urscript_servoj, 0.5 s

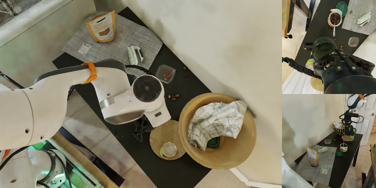R joints -28 -9 3 -143 10 141 36, 445 -187 220, 14 5 -99, 92 37 15, 7. Camera 242 -311 1104, 23 20 -95, 64 -77 0
servoj([-0.4829, -0.1657, 0.0514, -2.5013, 0.1702, 2.4601, 0.6273])
rq_move(236)

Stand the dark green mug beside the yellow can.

servoj([-0.5114, 0.0585, 0.0149, -2.3863, 0.1960, 2.5471, 0.5587])
rq_move(255)
